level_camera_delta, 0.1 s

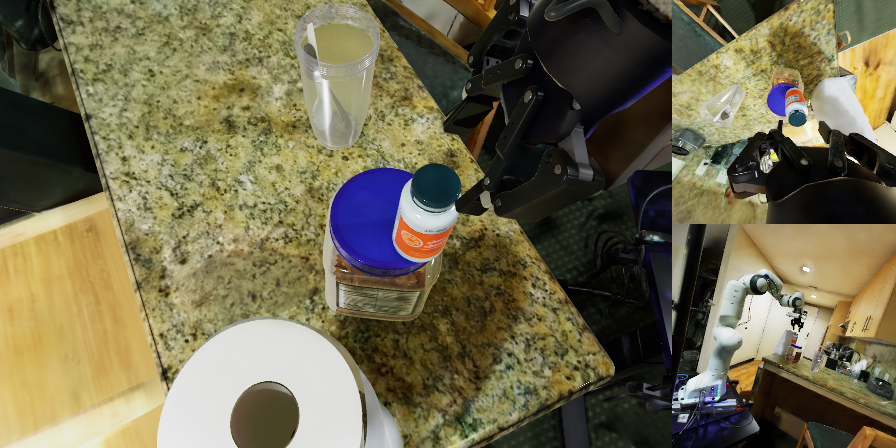R 92 318 205, -36 93 -1, 3 0 -100, 64. Camera 626, 0 90 44, 100 0 0

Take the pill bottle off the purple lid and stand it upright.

R490520502500500501499
